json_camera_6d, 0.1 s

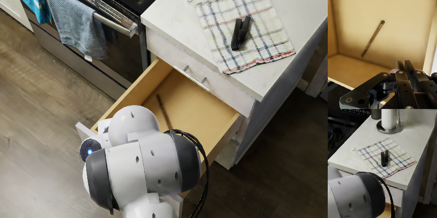R -96 118 1565, 27 3 96, -54 83 13, 8. Camera 1296, 0 -43 -90
{"arm": {"position": [-0.096, 0.118, 1.565], "rotation": [0.797, 0.555, -0.241, -0.541, 0.832, 0.126], "gripper": 0.008}}

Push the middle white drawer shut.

{"arm": {"position": [-0.122, 0.141, 1.550], "rotation": [0.794, 0.561, -0.235, -0.508, 0.824, 0.253], "gripper": 0.002}}
